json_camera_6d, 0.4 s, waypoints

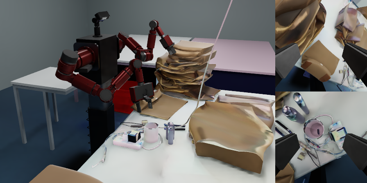R 44 103 1615, 17 97 15, -77 22 -59, 78. L 289 -323 2190, 53 84 11, 15 4 -99, 78. Camera 866, 0 -94 -34
{"right": {"position": [0.044, 0.103, 1.615], "rotation": [0.610, 0.017, -0.792, -0.774, 0.224, -0.592], "gripper": 0.078}, "left": {"position": [0.289, -0.323, 2.190], "rotation": [0.833, -0.543, 0.105, 0.148, 0.036, -0.988], "gripper": 0.078}}

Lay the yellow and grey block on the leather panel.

{"right": {"position": [0.044, 0.103, 1.615], "rotation": [0.610, 0.017, -0.792, -0.774, 0.224, -0.592], "gripper": 0.077}, "left": {"position": [0.348, -0.252, 2.104], "rotation": [0.742, -0.588, -0.322, -0.203, 0.262, -0.944], "gripper": 0.078}}
